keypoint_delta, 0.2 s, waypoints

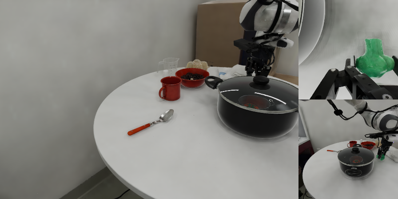R 415 374 760, -16 99 -3, -5 2 100, 58. Camera 418, -3 49 87, 100 7 0

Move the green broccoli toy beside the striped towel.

R509501495492501547515500464
